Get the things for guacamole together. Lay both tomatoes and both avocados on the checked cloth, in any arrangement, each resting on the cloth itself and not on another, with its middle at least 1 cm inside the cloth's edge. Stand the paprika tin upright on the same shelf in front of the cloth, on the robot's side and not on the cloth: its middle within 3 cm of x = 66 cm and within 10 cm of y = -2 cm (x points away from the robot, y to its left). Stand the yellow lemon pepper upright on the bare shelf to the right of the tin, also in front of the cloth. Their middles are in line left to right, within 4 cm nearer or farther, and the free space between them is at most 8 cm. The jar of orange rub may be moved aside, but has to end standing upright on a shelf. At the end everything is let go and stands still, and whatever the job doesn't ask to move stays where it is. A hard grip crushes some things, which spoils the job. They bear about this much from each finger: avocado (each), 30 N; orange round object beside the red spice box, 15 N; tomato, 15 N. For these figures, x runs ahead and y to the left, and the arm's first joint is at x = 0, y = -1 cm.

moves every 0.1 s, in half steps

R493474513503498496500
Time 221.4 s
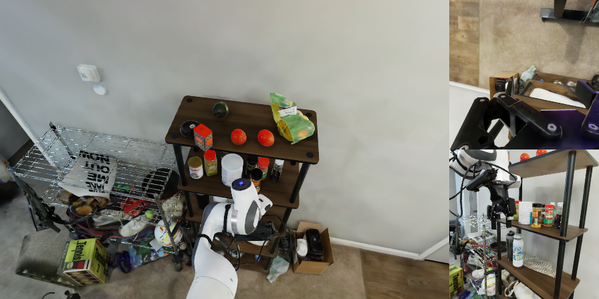C550 R539772351525595483404526507088e483693250

R490450526507496492500
R480410546513492486500
R475380558520490482500
R471358562524490482500
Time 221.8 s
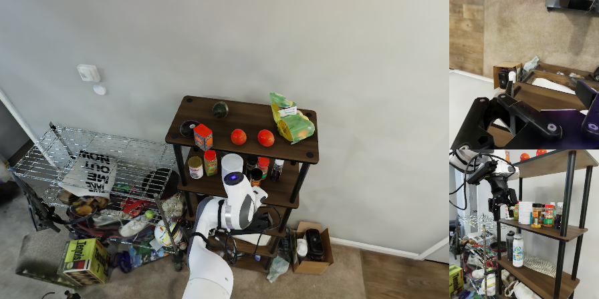C550 R535762359530595491405531505088e482693249

R470350561527490483500
R472350560531492485500
R472352560532494487500
R474354563536496491500
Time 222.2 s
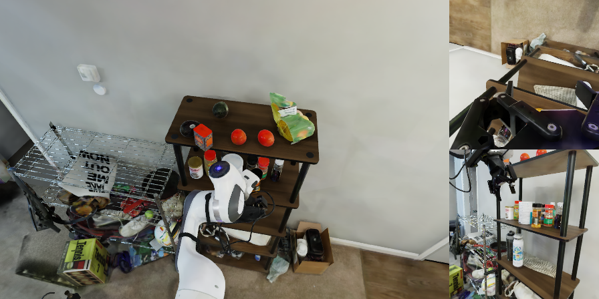C550 R530740368537593509407536505088e481693246

R472356569540496494500
R472358573546498500500
R469362575550500507500
R467370571552502514500
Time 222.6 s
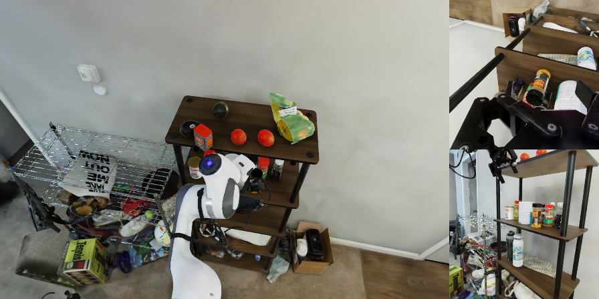C550 R526719379537588530407535512088e481693245

R468378569550502520500
R471390562549504525500
R475398558548506528500
R474400556547508531500
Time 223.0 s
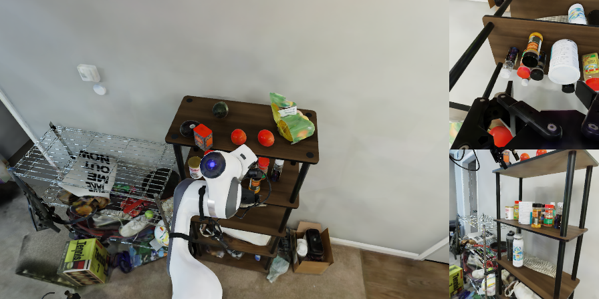C550 R521703388529581551404520521088e481693244

R474400556547508531500
R468388562546502525500
R466376570547498517500
R466378570540496510500
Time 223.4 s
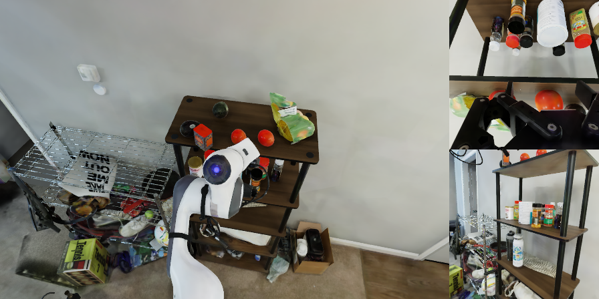C550 R516687396521569569403505525088e482693245

R469388568535496505500
R481426552523496503500
R489458538513498502500
R496480525506498503500
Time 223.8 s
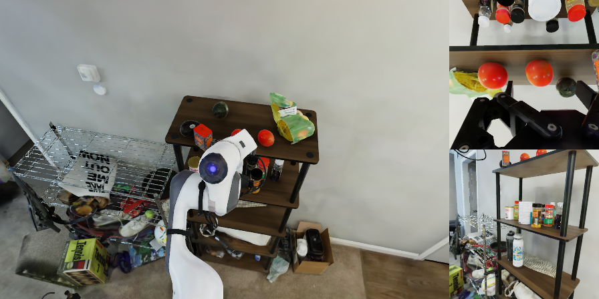C550 R513676402520561577403501524088e483693247

R499488519
R499490514
R500490512
R500492509
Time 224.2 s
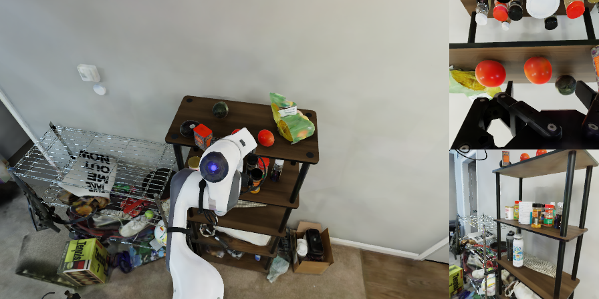C550 R513676403519560577403500523088e483693248

R501494506
R502496503
hold
hold
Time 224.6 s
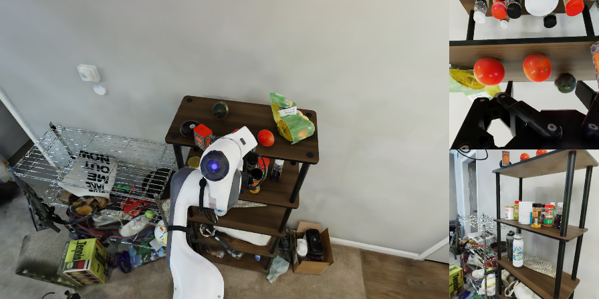C550 R513675404518560578403499523088e484693250

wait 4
R505518518
R512536537
R516552557
R518560565
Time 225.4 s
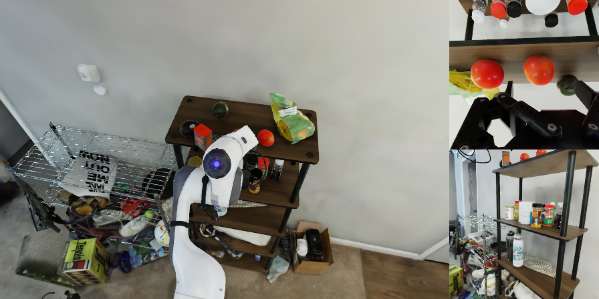C550 R515679409518560578403499523088e484693252

R516558562
R513548548
R509536536
R507526524
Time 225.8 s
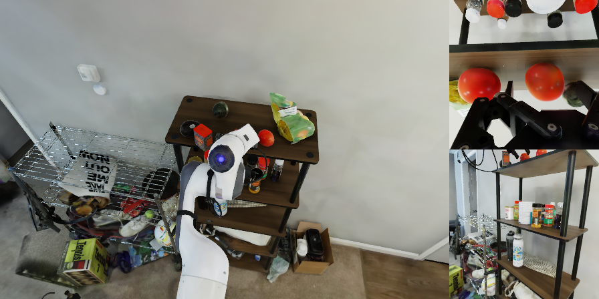C550 R517686417518560578403499524088e485693259

R504520519
R503516514
R503516514
R503516514
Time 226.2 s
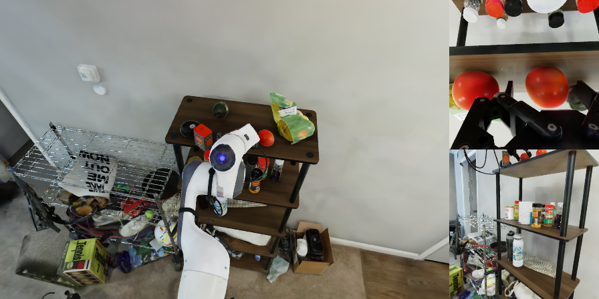C550 R517688420518560578403499524088e486693261

R503516514
R503514514
R501512511
R500506504
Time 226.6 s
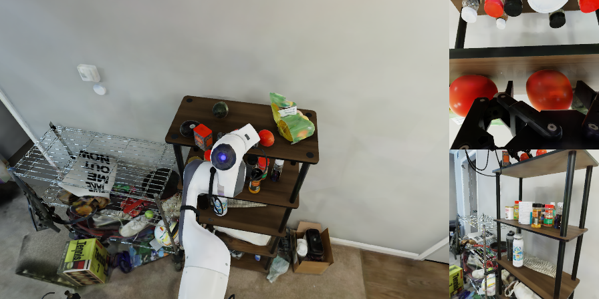C550 R518690422518560578403499524088e486693262

hold
hold
hold
R497500499501500497467
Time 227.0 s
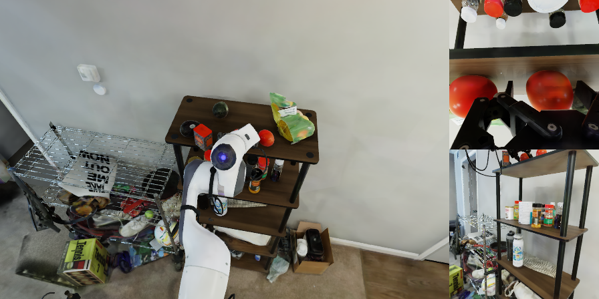C550 R518690422518560578403499524087e486693262

R497500499501500497467
R496490497499500498470
R495480496499500498480
R494464481499500498490
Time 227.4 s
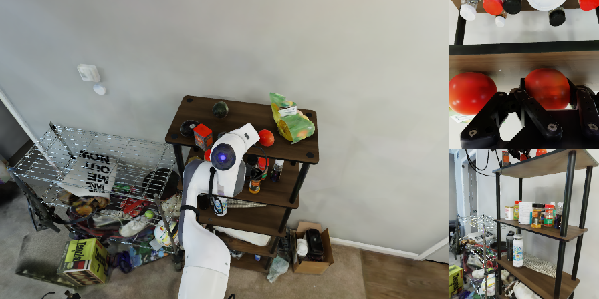C550 R518688422518559578403499523055e486693262

R491454468
R490448453
R486446443
R489462451
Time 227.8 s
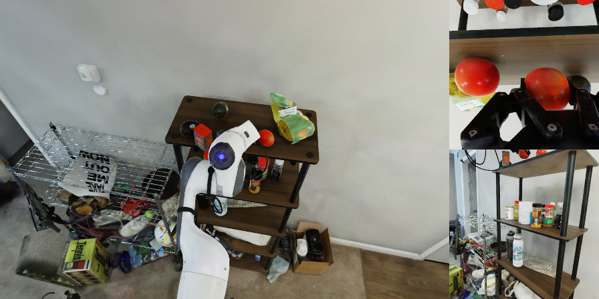C550 R517681419519558579403499523055e486693260

R491480464
R493494476495500498500
R495502487495500498500
R496504489493500499500
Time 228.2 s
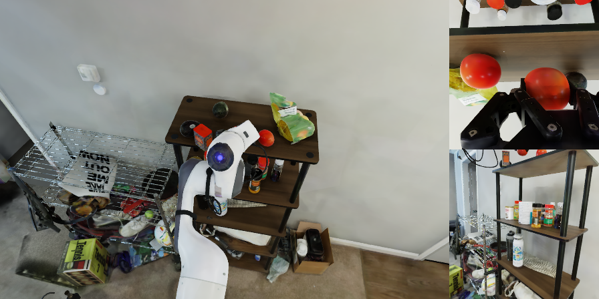C550 R516679416518558579403499523055e485693259

R496504489493500499500
R499500489
R500496491
R502496495
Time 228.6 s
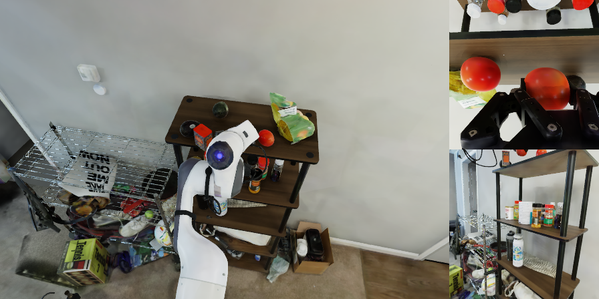C550 R516680415518560578403500523055e485693259

R503498496
hold
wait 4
R495508471502498499500
R491514443502494499500
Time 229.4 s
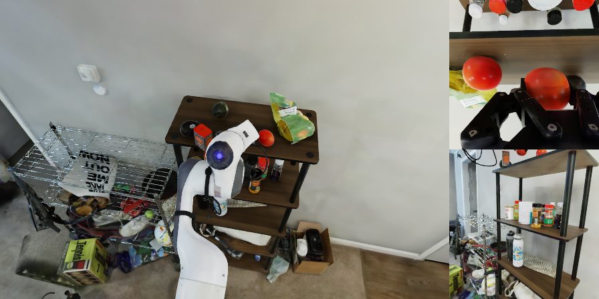C550 R516680414519561577403501523055e485693257

R485524417502490499500
R482532398501488502500
R478538391502486503500
R481536414503488505500
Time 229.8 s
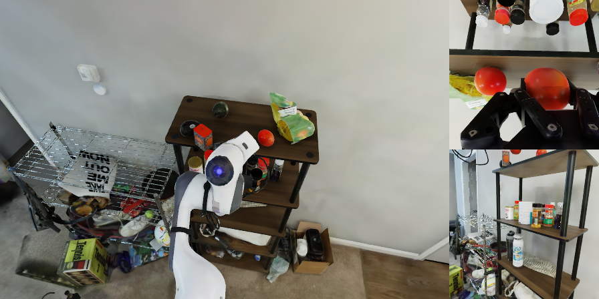C550 R515682402517561577402503519055e483693246

R478552425506488506500
R478568432506488506500
R477580435506488506500
R480566449506490506500
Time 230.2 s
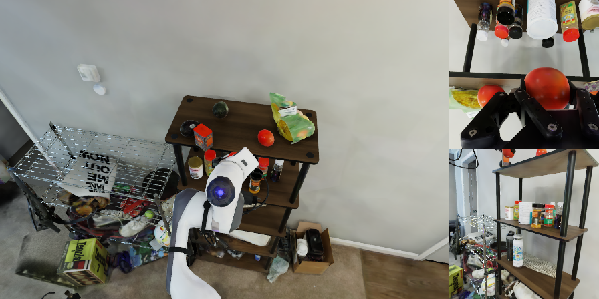C550 R513690392514563577401503515055e482696234

R483572461506494506500
R484580475507496505500
R484594484507498505500
R485580490507498505500
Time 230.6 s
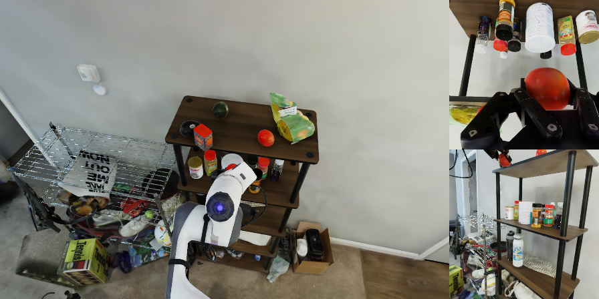C550 R511701388513563576401503514055e481698228

R485582494507500505500
R486582499507502505500
R487590501507504505500
R488574500507504505500
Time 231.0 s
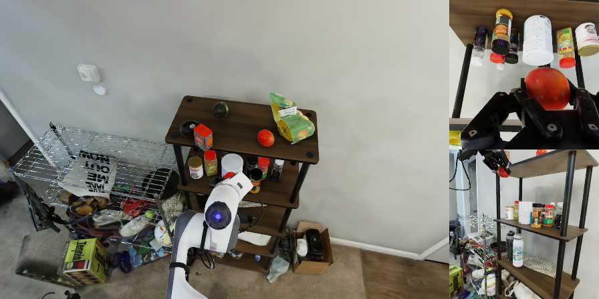C550 R509714388513564576401504514055e480698225

R493576499507506505500
R495578498507508505500
R495588498506508506500
R495572498507508505500
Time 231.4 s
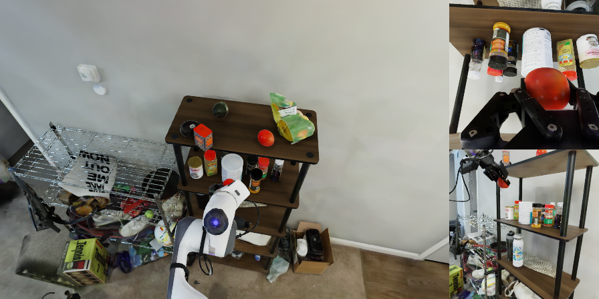C550 R508726388513565575401503515055e479699225

R495574498507508505500
R496576500507508505500
R496586500507510505500
R497572502507508505500
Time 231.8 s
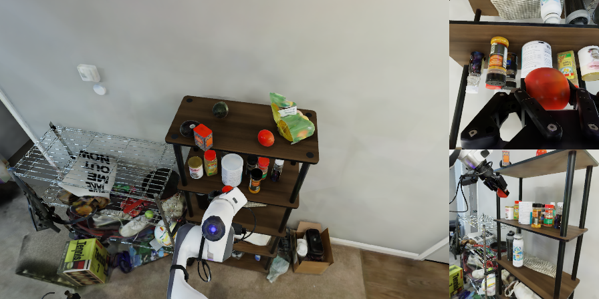C550 R507738388515565574402503517055e478699226

R499576503506508503500
R500578504506508503500
R501588506506508503500
R501572506506508503500
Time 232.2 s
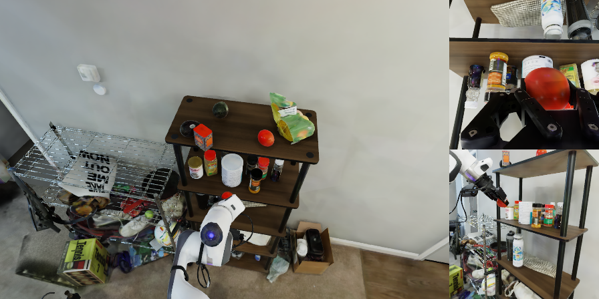C550 R507751388516566574402503519055e477698228

R501574506506508503500
R504576507506508503500
R504586507506508503500
R503572505506506503500
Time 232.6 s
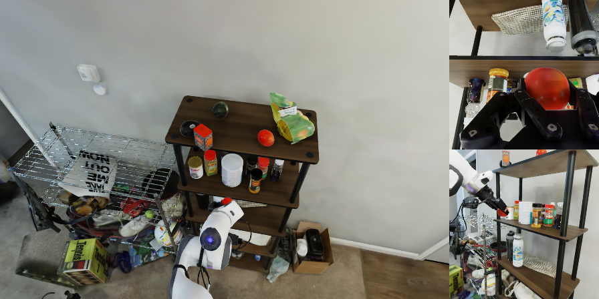C550 R507763388518566573402503521055e475696234

R505574504507506505500
R506576506507506505500
R507586505507506505500
R505572504506506503500
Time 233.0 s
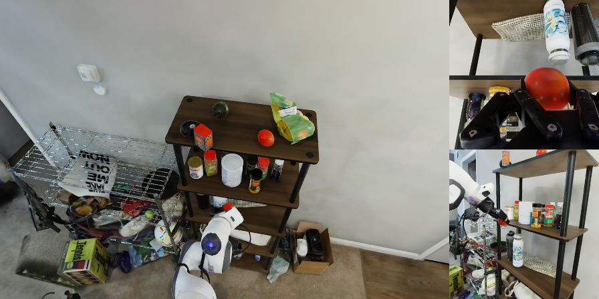C550 R508775388519567572403503523055e475695241

R506574503506506503500
R507576505506506503500
R509584504507506505500
R508570502507504505500
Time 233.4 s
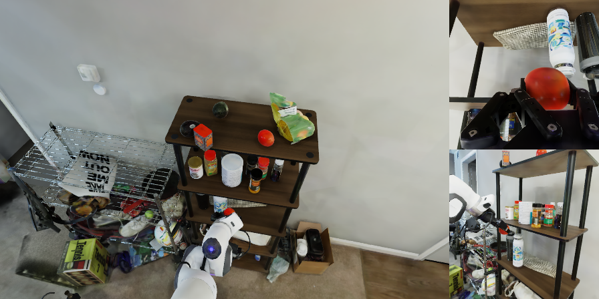C550 R510787388520567571403503524055e475694251

R510572501507504505500
R513574502506504506500
R514582501505504504500
R513568502505504504500
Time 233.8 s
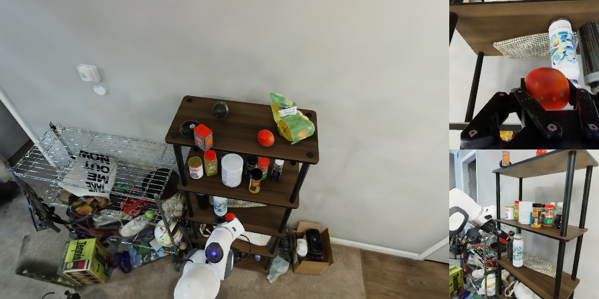C550 R511799388520568570403502525055e478693262

R518570504502502503500
R523574503500502504500
R528580505499502503500
R525564507
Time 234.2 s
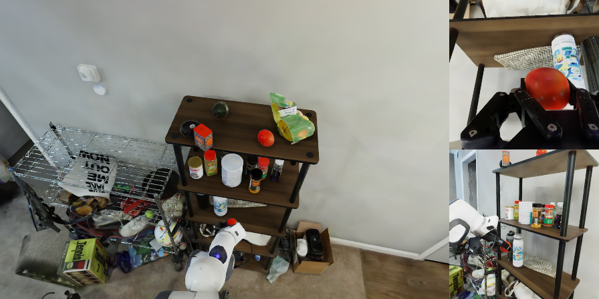C550 R514812387519571568403502525055e484695272

R527568512497500504500
R532570516493498504500
R539578517491498505500
R535562517495498503500
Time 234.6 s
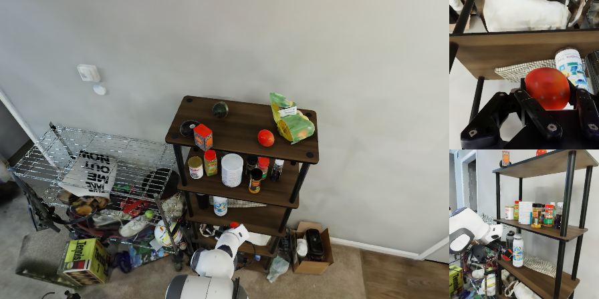C550 R517823387516575564403501524055e492697282

R540564526495498503500
R545566535497496502500
R550572543498494501500
R544560537
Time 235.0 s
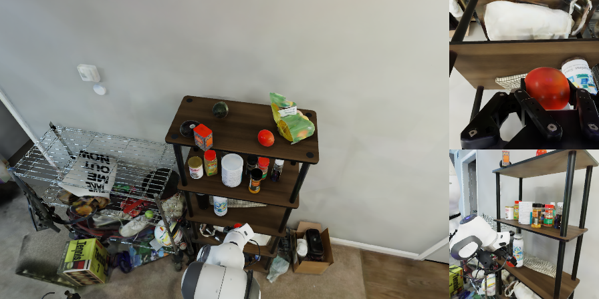C550 R522832390514578561402500522055e501702290

R548556549502496499500
R549552559506494499500
R555550570508494498500
R547542559508494498500
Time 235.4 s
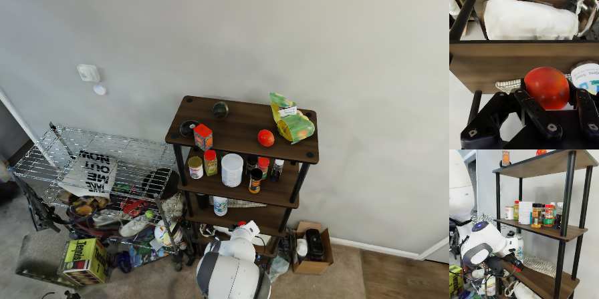C550 R529840397512579561402500519055e510709297

R550540564512494498500
R551536570514494497500
R556536579517494497500
R547530568516496496500
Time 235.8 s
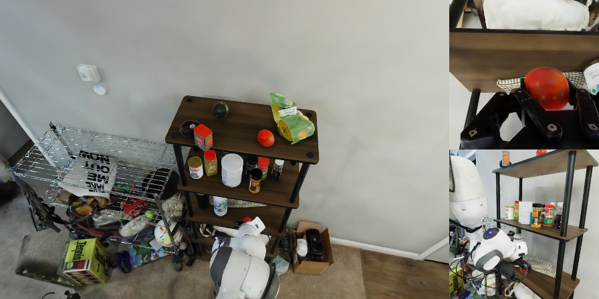C550 R536845406510576564401500515055e519717303

R546530573517494497500
R543532577517492497500
R544532586519492496500
R535526570517494497500
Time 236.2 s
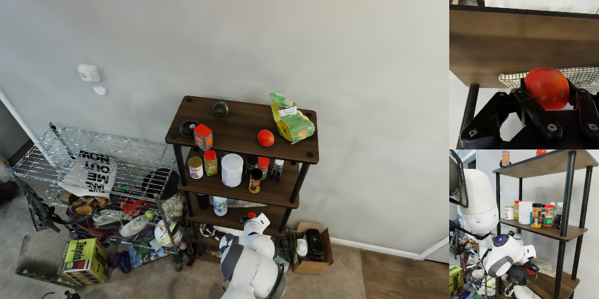C550 R543849415508573568401500512055e526725307

R521526578515490498500
R505524587515486498500
R498520591515484498500
R484522594512482500500
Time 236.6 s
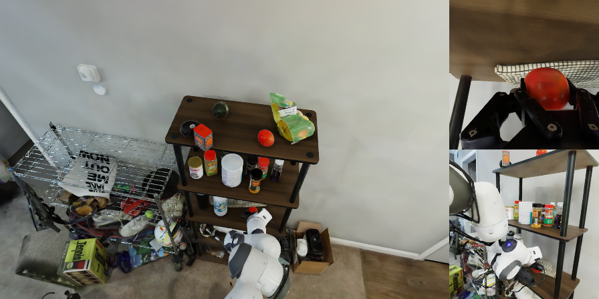C550 R544851426504568573400501505055e532735310

R473522595510478501500
R472518580507480501500
R462514579507480501500
R452514578505478502500
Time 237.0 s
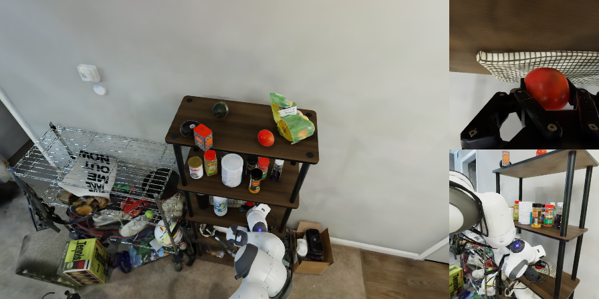C550 R540852438496566575400501494055e536743311

R455512562505482502500
R449512565505482502500
R444512568503478501500
R453514554503482501500
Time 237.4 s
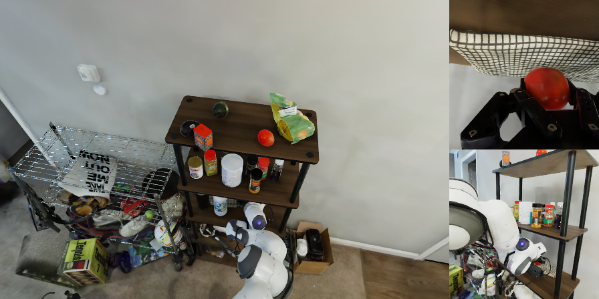C550 R534851447489565575401501484055e539750313

R449512561504482503500
R443514566504480503500
R450516553504482503500
R445516561504480503500
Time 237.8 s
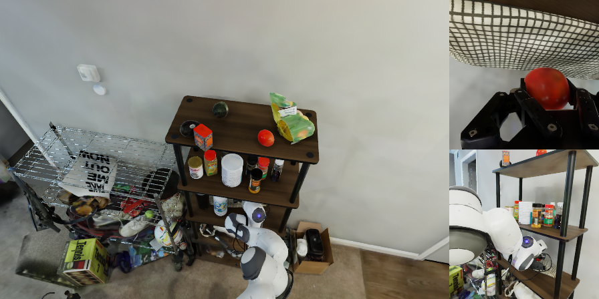C550 R528851455481565574403501475055e541758314

R439518567504478503500
R446518555504482503500
R444522559504484503500
R444530555504486503500
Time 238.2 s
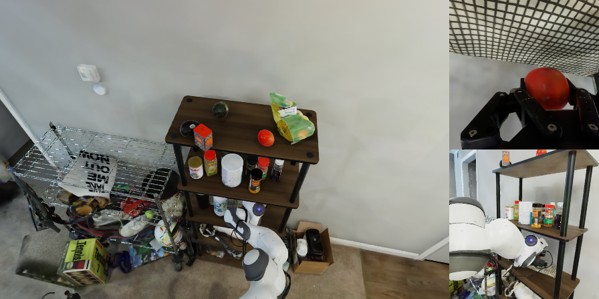C550 R522850463474564573406500466055e541767315

R440532552504486503500
R446530542503488501500
R450538533503492501500
R455542525
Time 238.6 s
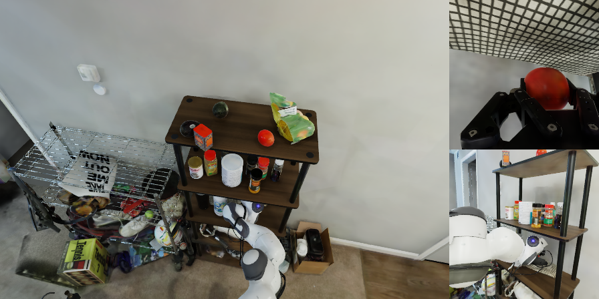C550 R518853468471562572407500462055e539774317

R456542520
R456540516
R456534516
R458532515
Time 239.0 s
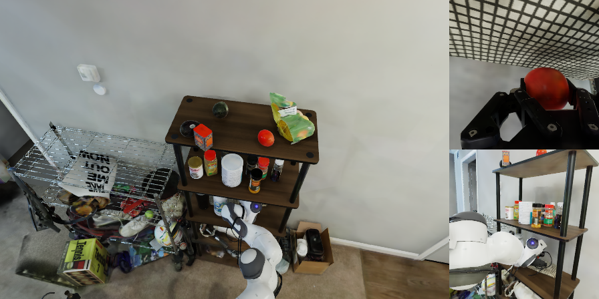C550 R516856470470562573407500462055e537778319

R457530513
R458530512
R459528509
R463524507
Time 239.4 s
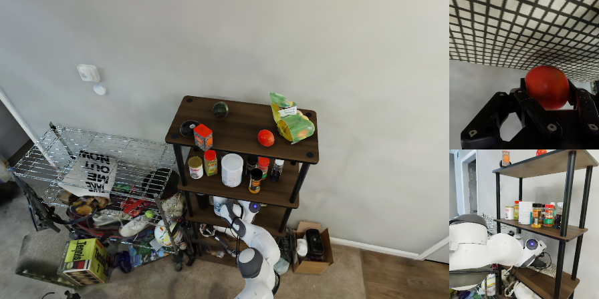C550 R515858471470562573407500462055e535780320

R466520505e478502514
R468518504e480500514
R467516503
R471514502
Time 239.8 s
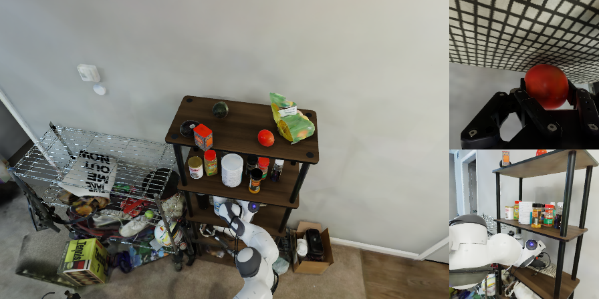C550 R513859471469562572408500461055e534780321

R482510501
R493506499
R500504496
R502502495
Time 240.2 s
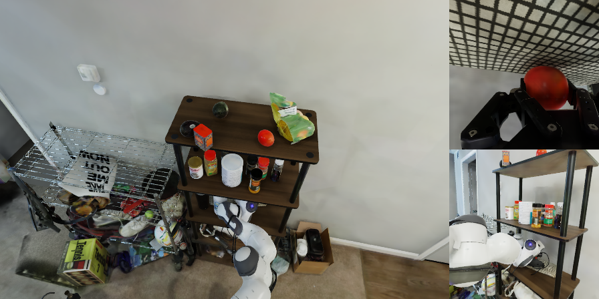C550 R511860472469562572408500461055e532780322

R502502495
R502500495
R500498496
R500496496
R500496496
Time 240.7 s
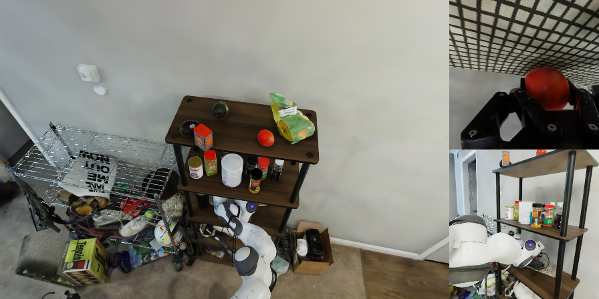C550 R511861472470562572408500461055e532780322

R498496497
R499496498
R499496498
hold
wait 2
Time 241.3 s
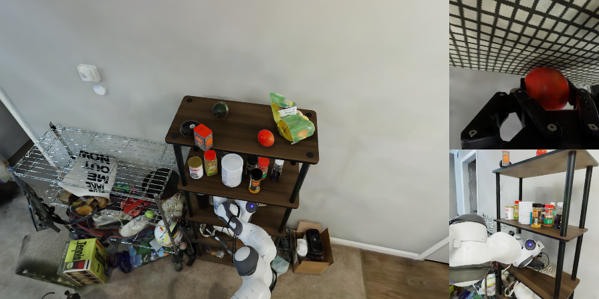C550 R511861472470563572408501461055e532780322

R497496499498498501515
R496496500499498503515
R514484483499500503513
R529472465
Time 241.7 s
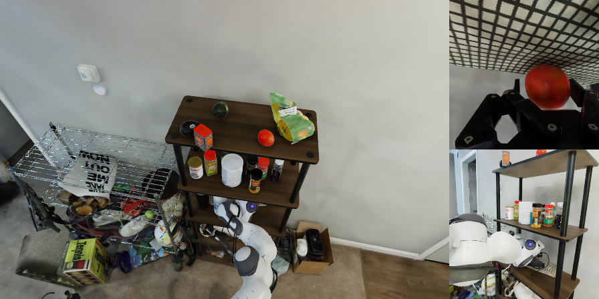C550 R512860471470562572408501461070e534778321

R544462443
R552456429501500502500
R543460430
R534468421504502503500
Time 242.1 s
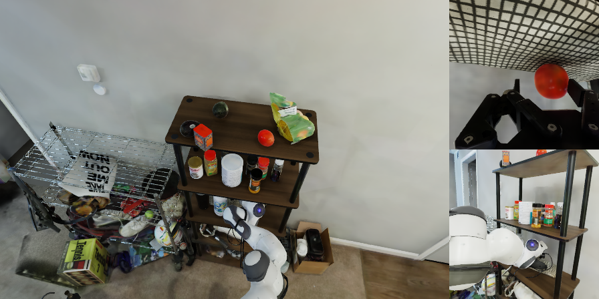C550 R521855462471562573407500463070e542772314

R525472417505504502500
R522476412506504503500
R512482431
R516480431505504502500
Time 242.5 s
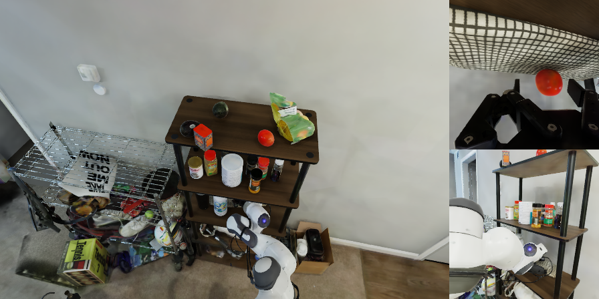C550 R526853450472560575406499465070e549766306

R518476430505506502500
R523474423507508501500
R517476440504506500500
R517474436504504500500
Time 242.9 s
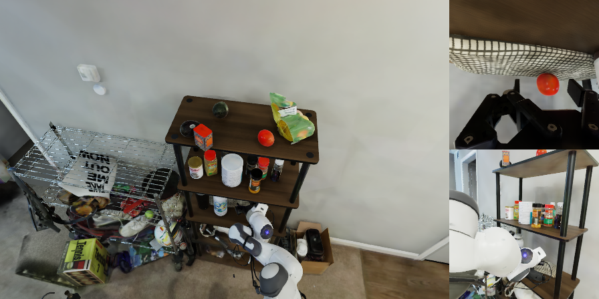C550 R531853439475558578405499470070e554762298

R516470434504504500500
R519466427505504502500
R513470442
R511470439502498499500
